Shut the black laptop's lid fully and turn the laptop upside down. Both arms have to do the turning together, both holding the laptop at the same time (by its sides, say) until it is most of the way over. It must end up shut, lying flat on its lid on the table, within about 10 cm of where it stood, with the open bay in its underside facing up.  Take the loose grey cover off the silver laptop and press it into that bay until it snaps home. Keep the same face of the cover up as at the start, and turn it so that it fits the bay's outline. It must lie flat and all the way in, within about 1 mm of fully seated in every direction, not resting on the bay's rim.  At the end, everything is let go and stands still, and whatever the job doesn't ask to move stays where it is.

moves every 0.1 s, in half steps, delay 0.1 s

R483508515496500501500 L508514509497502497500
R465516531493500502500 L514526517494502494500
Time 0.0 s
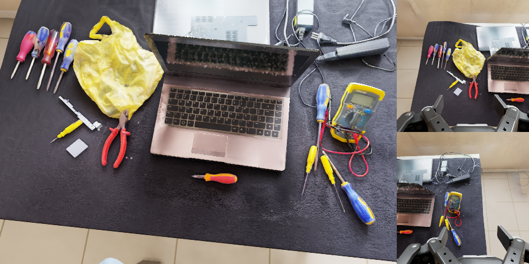C573 R604575269505588547600500491087 L422575287506588546600498491088

R433530561485502502492 L527552534487504488493
R406540584480502502492 L537572547481506481493
R386548601476504503487 L546586559478508478489
R375554611474504502487 L551596564474510475489
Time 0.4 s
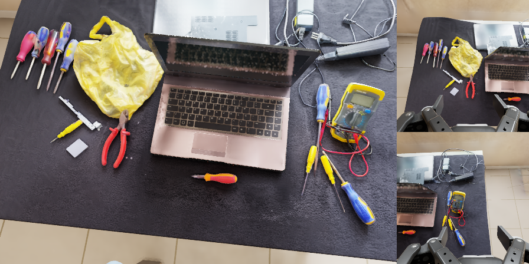C573 R597578276504590542600500490085 L424580291511590542599493489085

R369556616472504504487 L554600567474510475490
R366558619472504504490 L556602568472510475492
R363558620472502504488 L558604569472510475490
R362560620472502504489 L558604569472510475491
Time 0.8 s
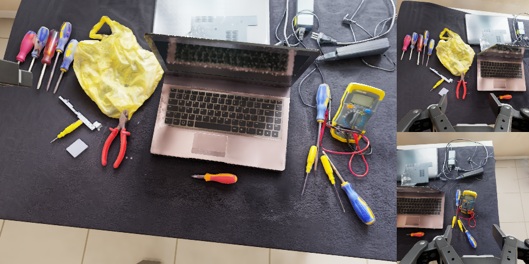C573 R582584289503595532599500489073 L430592299522592531597481487075

R362560620472502504488 L556602568474510475490
R362560620472504504490 L556602568474510475491
R363560622472504504488 L553604565476510476491
R366558626472504504490 L552608562476510476493
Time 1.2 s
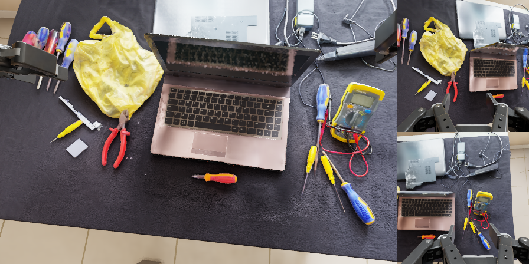C573 R566591304502598520599500488062 L437604307533592520594469485066

R374556632474504502490 L548610559478510478492
R382554641476502503492 L545614556479508479494
R390552648479502502492 L543614556479508481493
R395550654480502502494 L544616554481508481493
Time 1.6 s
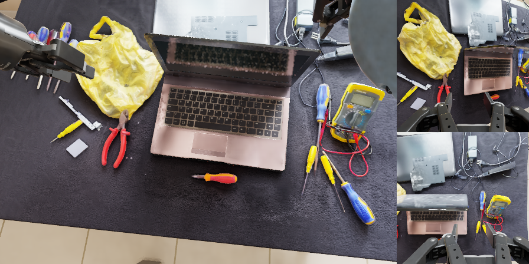C573 R551598320501600509599500486053 L443618314542590509590459485059

R408564639485502502494 L542616553481508481493
R421580624487502502495 L542616553481508481494
R443608587491502501500 L541614551481508481493
R464632556493500502500 L541610551481508481494
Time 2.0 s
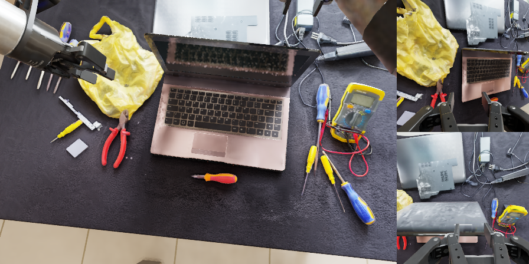C573 R539605337501600502599500485047 L448631320550587500586451486052

R480622531 L533592542484506484495
R491608516 L527574534487504488500
R496576507 L518548522492504491500
R499548504 L512528514495502494500
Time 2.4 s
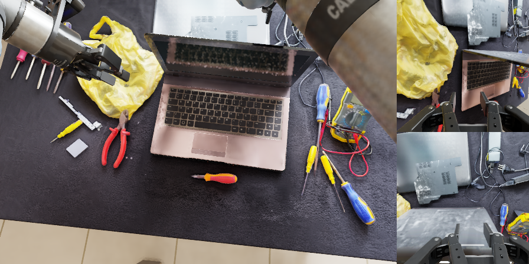C573 R536619342500600500599500485046 L452643325555583493582444488047

R499526502 L506514508
R500514500 L503506505
R500506500 L501504503
hold
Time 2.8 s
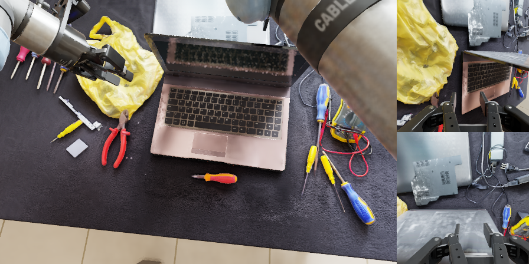C573 R536624342500600500599500486046 L453646327557582491581443488046

hold
R500496500
R500496500
R500496500
R500496500
hold
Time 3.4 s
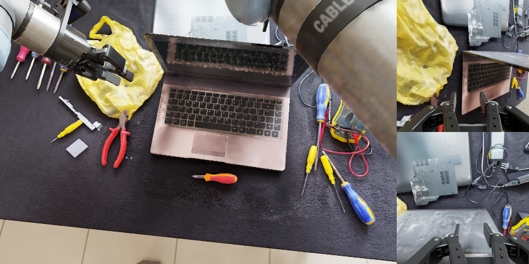C573 R536624342500600500599500486046 L453646327557582491581442488046

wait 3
R497498489
R496496478
R492494447500502500500
R485494422
R481504400
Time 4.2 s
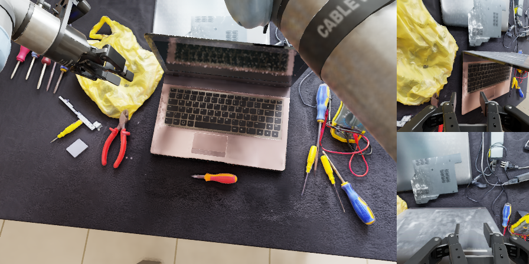C573 R535623339500600500599500485046 L453646327557582491581442488046

R480514385
R480528378
R480540376
R482554377
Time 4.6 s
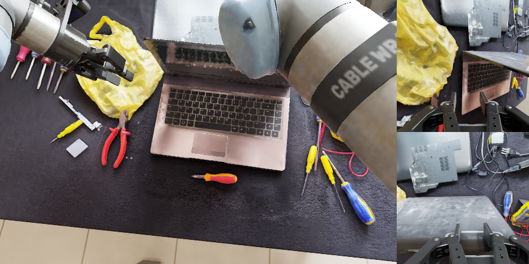C573 R533624327500600500599500485046 L453646327557582491581442488046

R481564381
R484576386
R484584392
R485594401
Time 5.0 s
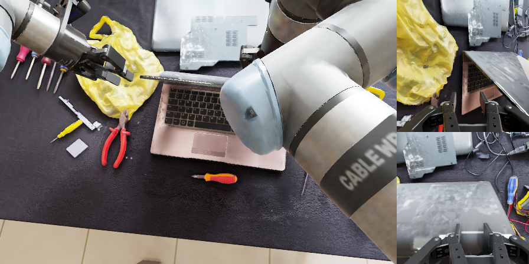C573 R531631313500600500599500485046 L453646327557582491581443488046

R485602407
R489610417
R488616425
R491620436
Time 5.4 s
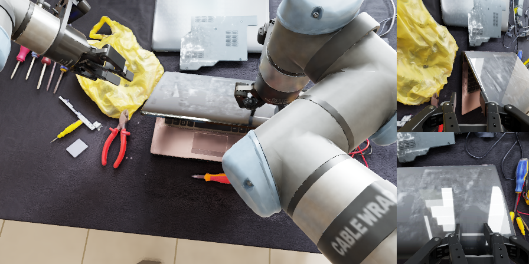C573 R529643301500600500599500485046 L453646327557582491581443488046

R492622445
R494614458
R496604467
R498582479
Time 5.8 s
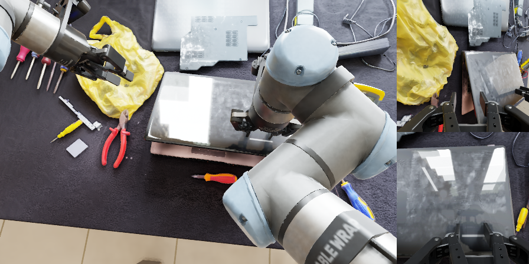C573 R528657295500600500599500485046 L453646327557582491581443488046

R498564485
R499542491
R500526494
R499516496
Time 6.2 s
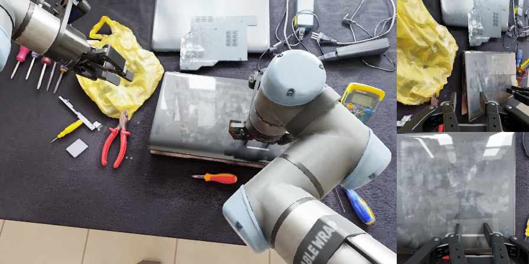C573 R528665293500600500599500485046 L453646327557582491581443488046

R501510496
R501506498
R501506498
R501504498
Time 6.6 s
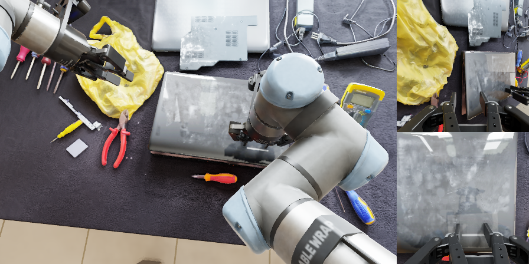C573 R528666293500600500599500485046 L453646327557582491581443488046

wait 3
R500502500
R500502500
R500504500
R500504500
R500506500
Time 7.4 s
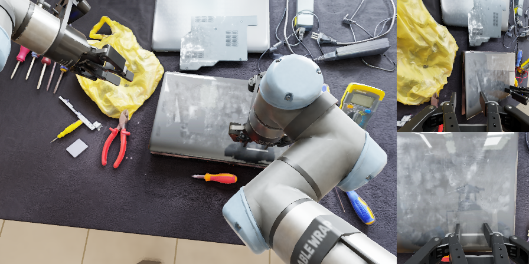C573 R528667293500600500599500485046 L453646327557582491581443488046

R500506500
R500508500
R500508500
R500508500
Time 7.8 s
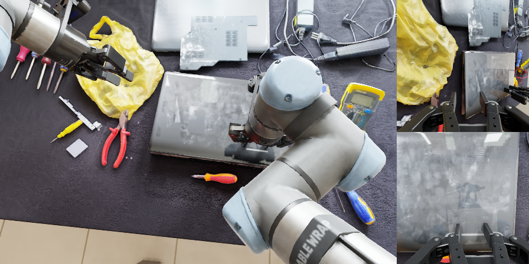C573 R528667293500600500599500485046 L453646327557582491581443488046

R500508500
R500508500
R500506500
R500506500
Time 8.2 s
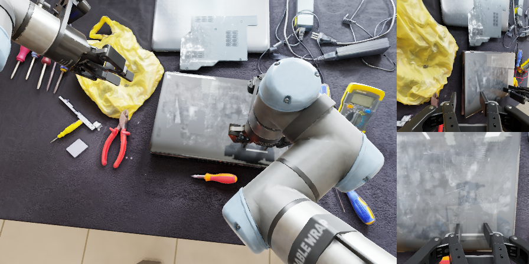C573 R528669292500600500599500485046 L453646327557582491581443488046

R499506502
R499506502
R499506502
R500506500
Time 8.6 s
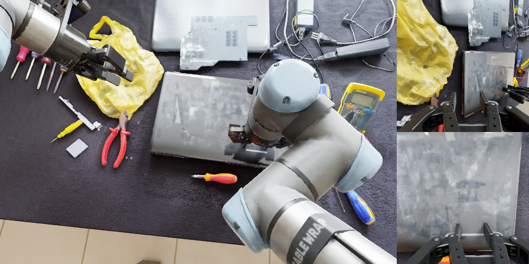C573 R528669293500600500599500485046 L453646327557582491581442488046

R500508500
R500508500
R500508500
R500506500
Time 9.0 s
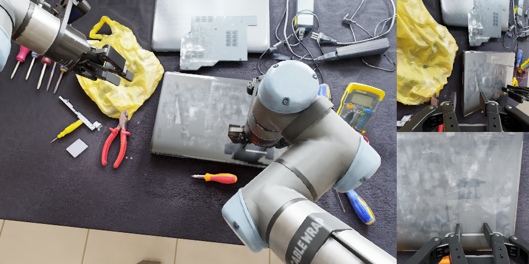C573 R528670293500600500599500485046 L453646327557582491581442488046

R500506500
R500506500
R500506500
R500508500
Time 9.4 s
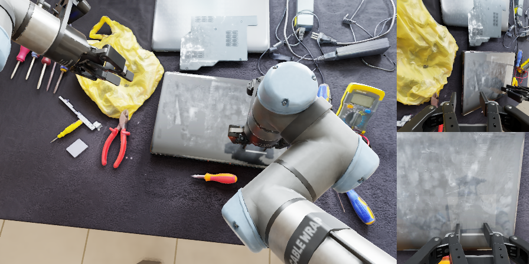C573 R528671293500600500599500485046 L453646327557582491581442488046

R500508500
R500500500
hold
R500498500
R500496500
R502494501
R502494501
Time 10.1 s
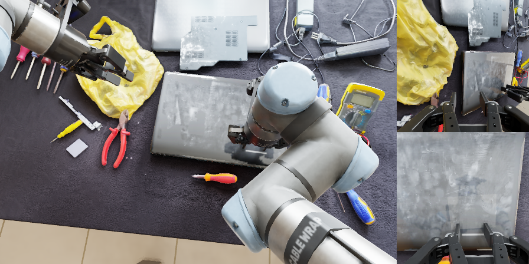C573 R528671293500600500599500485046 L453646327557582491581442488046

R501494503
R501474504501500503500 L511508499
R503454505 L520518498
R524438524504500520500 L537536495
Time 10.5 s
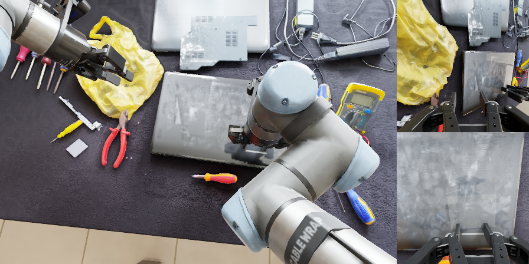C573 R528670293500600500599500485046 L453646327557582491581443488046

R545428544507500538500 L551552491
R571432567510500560500 L562564490
R589440583514500576500 L567570488
R599466590516500583500 L569572488
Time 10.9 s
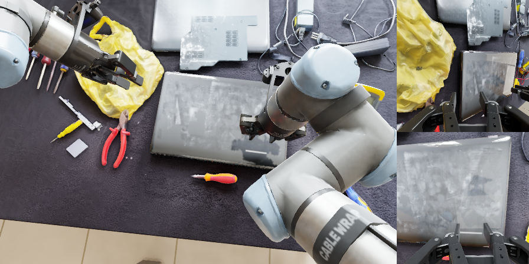C573 R532663297486599501598514484046 L459651326557582491581443488046

R605488594515502585500 L569572488500502500500
R590506579513502571500 L558560489
R574514563512502556500 L547548492
R551510543509500537500 L532532493
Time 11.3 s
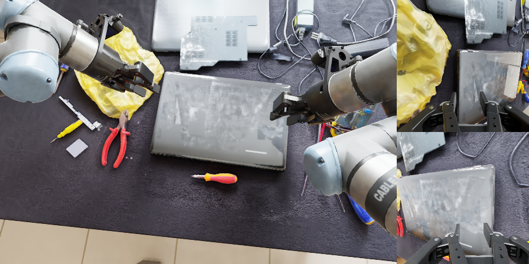C573 R543661307454589506587546485046 L466659325557582491581443488046

R531506527507500523500 L518520495
R518502516505500512500 L509510497
R510500509503500505500 L505506497
R505498506 L503504499
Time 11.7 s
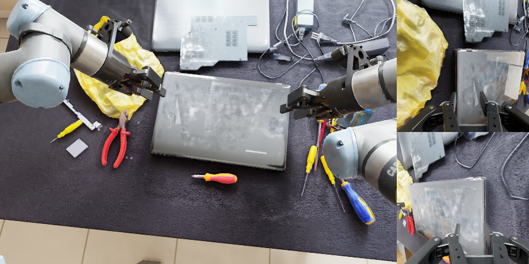C573 R548662311444582509581557487046 L469662324557582491581443487046

R503498503
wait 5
R499508497 L501506498
R499516497 L503512497
R499522496 L504516495
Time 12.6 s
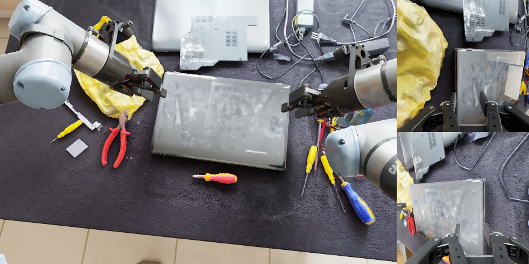C573 R549662312443582510581557487046 L469663324557582491581443487046

R500526494 L504520493
R502528494 L504520493
R502526494499498502500 L504520493
R501524496 L504518493
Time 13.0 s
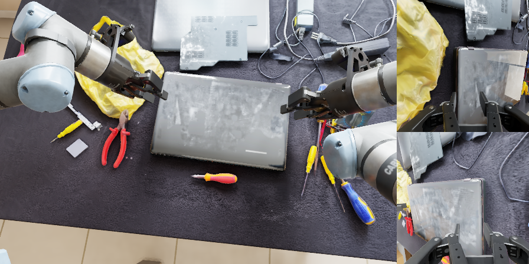C573 R549664311443582510581557487046 L470665323557582491581443487046

R501518496 L504512495
R499516496 L503512497
R499516497 L503512499
R497516497 L503512499
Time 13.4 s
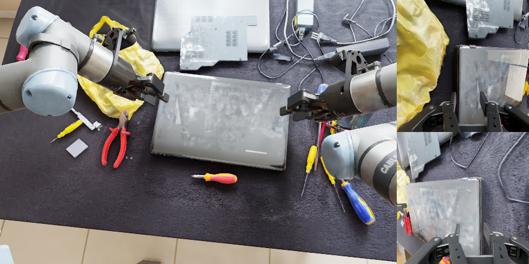C573 R549667311443582509581558488046 L470667323557582491581443487046

R497516497 L504512499
R497514497 L504512499
R496514499 L504510499
R496512499 L502510501
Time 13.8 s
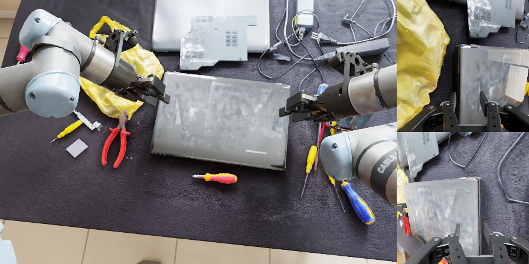C573 R549668311443581509581558488046 L471668323557582491581443487046

R496512499 L502508501
R497512497 L502508501
R497510497 L502508501
R497510497 L503506499
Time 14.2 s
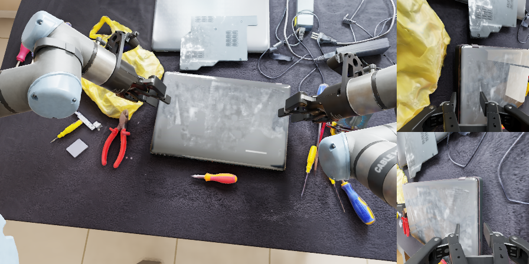C573 R548669311443581509581558488046 L471670323557582491581443487046

R497510497 L503506499
R496510499 L503506499
R496510499 L503508499
R496510499 L504508499
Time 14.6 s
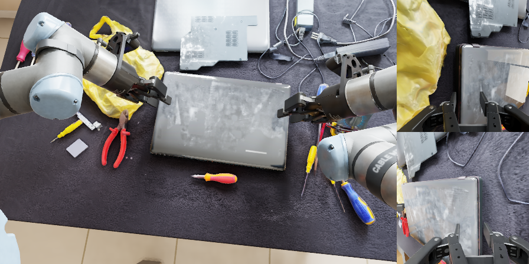C573 R548670311443581509581558488046 L471670322557582491581443487046

R494510498 L504508499
R494510498 L504506499
R496508499498500499460 L502504501500498500460
R499506497498500499460 L502502501500498500460
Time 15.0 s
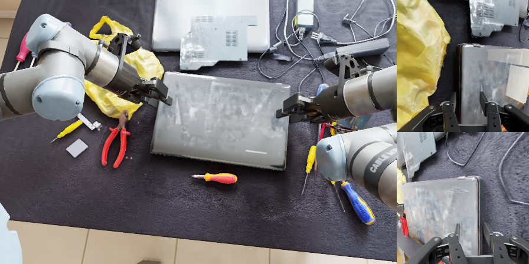C573 R547671311443581509580558488046 L472671322557582491581443487046

R499504497498500499460 L500502500500498500460
R499504497
R499502497500500500471 L502500501500500500472
R496500499500500500476 L504498499501500498477
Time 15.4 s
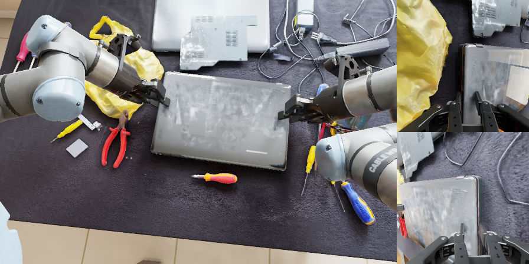C573 R548672311443582509581557488030 L471672322556582491581443488029

R496500499500500500476 L504498499501500498477
R496500499500500500476 L504498499501500498477
R496500499 L504498499
R496500499 L504498499
R496500499 L504498499
R496500499 L504498499
R496500499 L504498499
R496500499 L504498499
R496500499 L504498499
R496500499 L504498499
R496500499 L504498499
R496500499 L504498499
R496500499 L504498499
R496500499 L504498499
R496492499502496501490 L504488499501504498490
R496482499504494501490 L504480501503506499490
R497468501507486498490 L504464501506514500490
R497452503511482499490 L503450505511518499490
R498438508514476496490 L503438509516524501490
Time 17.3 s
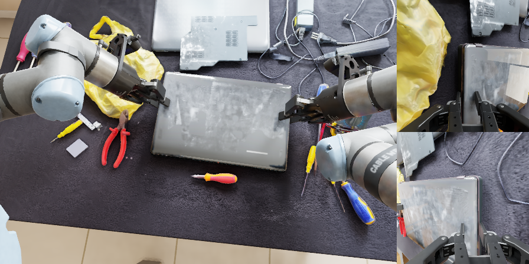C573 R548671311444582508582557490029 L471671322556582491581443486029

R499432510516474495490 L503432509518526502490
R500428513519472493490 L503428511520528504490
R500426513519470491490 L503426511522528505490
R500424513520470490490 L505424512521526507490
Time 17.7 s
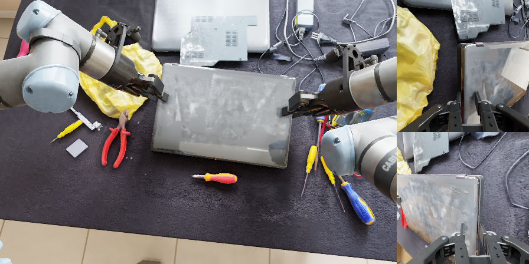C573 R549664312445583508583555501028 L471664323555583491579445474028

R502422515521470488490 L505422510523526507490
R502422515521472486490 L507424511525524508490
R503424516522474484490 L508424509526522510490
R503426516524474483490 L508428509528520511490
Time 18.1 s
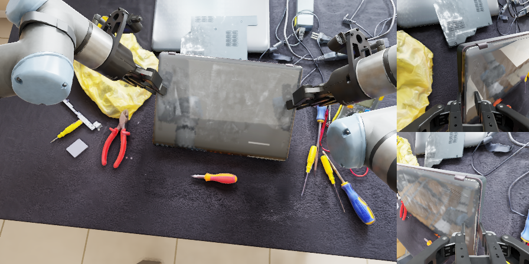C573 R549656313449586508585550515027 L471655324551586493578450461027

R503430516524476483490 L508430507530518512490
R501446511521482488490 L508446507523514507490
R500460508515488492490 L508462502517510505490
R496474505509492497490 L506476502510506503490
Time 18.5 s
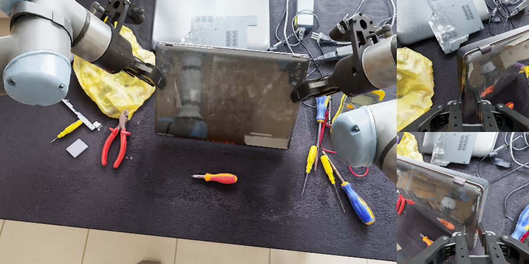C573 R551648315454588511587541528026 L472648325547588499577459451026

R494482505504496499490 L506486500506504502490
R493488502 L504490499
R493490502 L504492499
R493492502 L504494499
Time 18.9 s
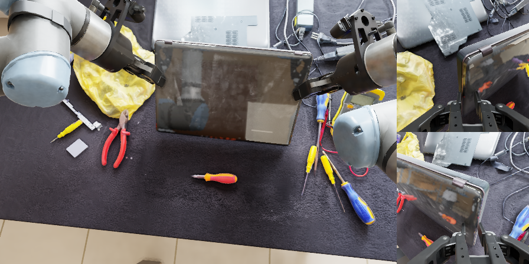C573 R551647315456589512587539530026 L472646326546589500576461448026

R493492502 L504494499
R493492502 L504494499
R494486505507496498490 L506488500504502499490
R496478505509494497490 L506482500510504503490
R498472508515492492490 L508474500515504505490
R498468508518490491490 L508468502519506506490
R500466508520488490490 L508466500523506507490
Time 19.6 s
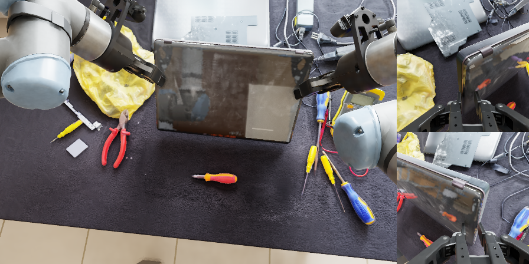C573 R551645316457589514587537533026 L472645326545589503576463447026

R500464508523488488490 L508464500525506508490
R499464510528488486490 L510464501531506508490
R501464511532488485490 L511466499533504508490
R501468511536488484490 L511468499539504508490
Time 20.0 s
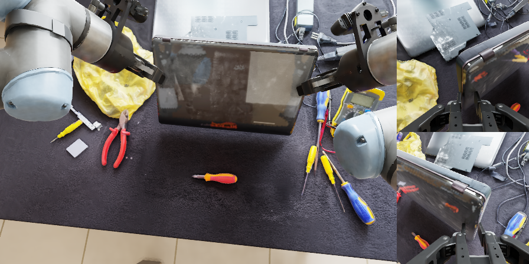C573 R552642317462590520587528539025 L473642326542590511576472442026

R501470509540490485490 L511470497542502507490
R500474506542490486490 L512476495544502506490
R500478506546492487490 L511478493546500506490
R499484504548492488490 L511484493549500505490
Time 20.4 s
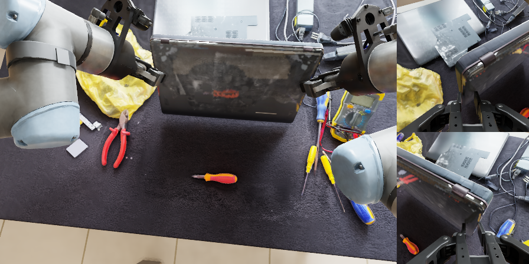C573 R553639318467589532587516546025 L473639326539589525577484438026

R499490504552494489490 L511490491551498504490
R497494501551494491490 L511494491554498502490
R496498499552494493490 L511498491554498500490
R495502494552496495490 L511502487553500498490
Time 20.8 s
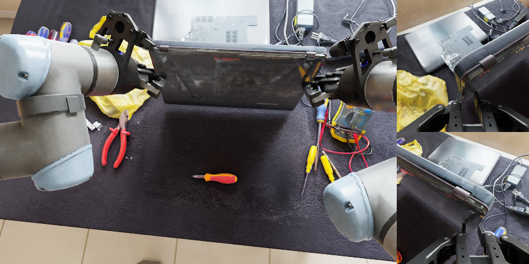C573 R554639318471582549587501550024 L474639325536582543578499437026

R495506488549496497490 L510504482551500497490
R492508485547496498490 L509508480545500495490
R493510483543496497490 L507510477544502495490
R491510482540496498490 L507510479539502496490
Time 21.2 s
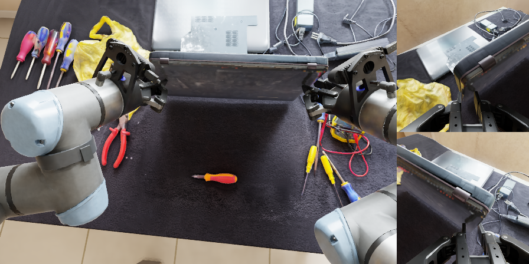C573 R555640318472571564586489550024 L474640323536571560578512439025

R491510482536496499490 L508510482537502497490
R492508487527498500490 L507506485528502496490
R492508487525498500490 L508506488526502498490
R491508489523498501490 L508506488524502497490
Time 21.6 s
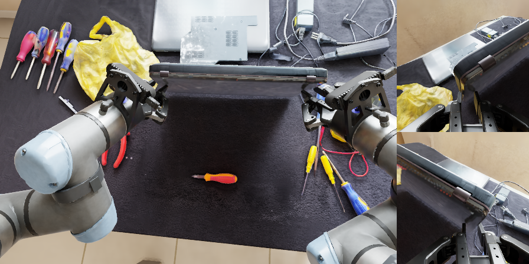C573 R555642316473561574586480548024 L474642321537562570579520441025

R491508489523498501490 L507508490521502498490
R490504491516498501490 L507504492518502497490
R490504493516496501490 L507504492515502498490
R490504493515496500490 L507504492515502498490
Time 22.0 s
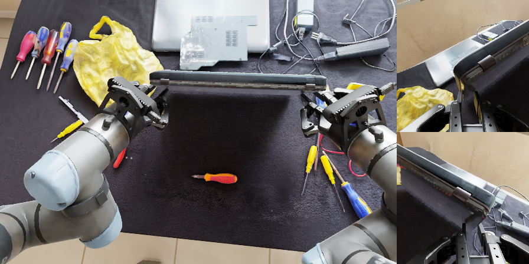C573 R555644315473555579586476546024 L474643320537555575579524443025

R490504493515496500490 L506504494515502498490
R490504493515498500490 L506506494515502498490
R489502494513498500490 L506504495511502497490
R489502494510498501490 L506502495511502499490
